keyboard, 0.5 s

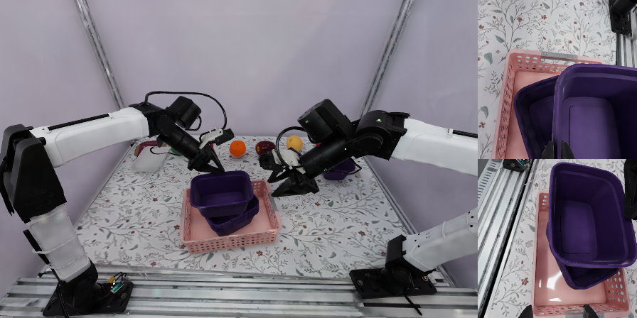R 80 390 368, -71 70 4, -14 -19 97, 35. L -62 425 473, 71 70 -7, 12 -22 -97, 5. Camera 638, -1 63 78, 100 2 0

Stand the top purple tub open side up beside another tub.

R> a55 f1 s8 k1 L> x5
